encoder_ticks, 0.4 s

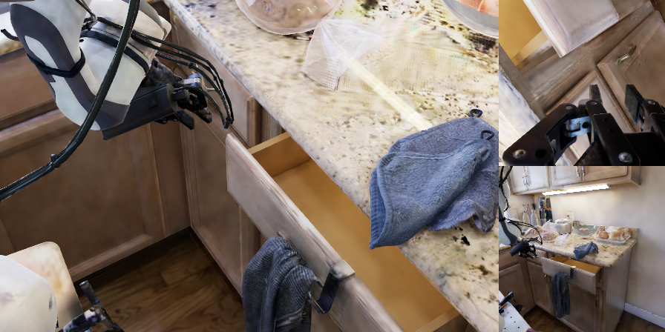R joints 44 17 2 -134 -80 152 58, 418 370 -52, 57 -5 -82, -71 46 -53, 30. Camera 114 -431 755, 30 60 -74, 89 -45 0
2549,2236,2071,523,1132,3778,2704,30

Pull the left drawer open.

2619,2337,2092,628,1025,3695,2710,30
